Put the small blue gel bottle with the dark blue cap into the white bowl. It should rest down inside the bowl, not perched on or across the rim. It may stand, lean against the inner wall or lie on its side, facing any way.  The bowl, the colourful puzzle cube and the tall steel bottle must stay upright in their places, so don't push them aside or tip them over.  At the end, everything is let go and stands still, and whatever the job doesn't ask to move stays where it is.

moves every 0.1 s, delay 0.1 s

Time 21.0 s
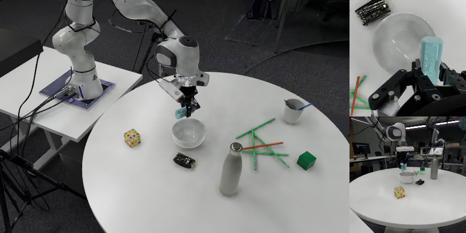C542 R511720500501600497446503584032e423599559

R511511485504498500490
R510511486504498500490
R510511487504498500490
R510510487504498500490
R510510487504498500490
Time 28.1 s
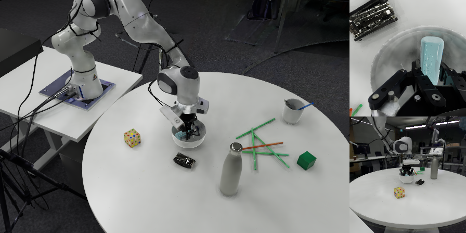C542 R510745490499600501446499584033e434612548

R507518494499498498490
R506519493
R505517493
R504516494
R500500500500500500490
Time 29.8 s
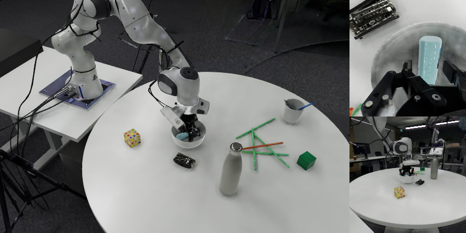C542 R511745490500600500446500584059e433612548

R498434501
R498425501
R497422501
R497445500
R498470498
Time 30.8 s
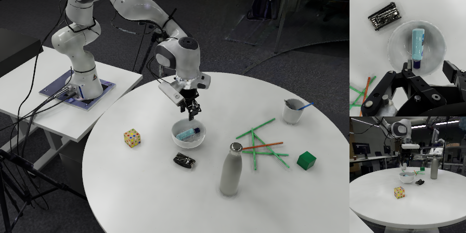C542 R511715492501600501446500584059e423601555

R501503495
R502501495
R503499496
R503499497
R502499498
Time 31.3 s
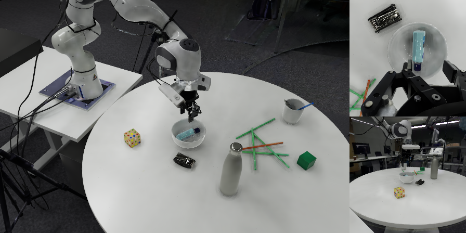C542 R510717491500600501446500584059e424601555

hold
hold
hold
hold
hold
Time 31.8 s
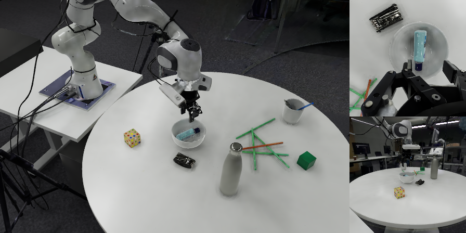C542 R511716490500600500446500584059e424602555

hold
hold
hold
hold
hold
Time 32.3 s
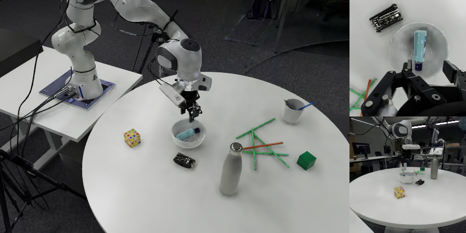C542 R511716490500600500446500584059e424602555

hold
hold
hold
hold
hold
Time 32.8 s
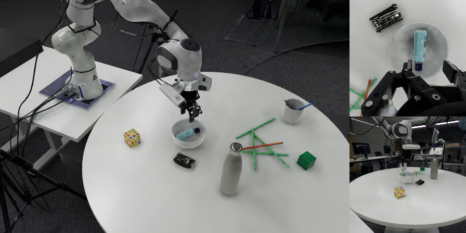C542 R511716490500600500446500584059e424602555

done
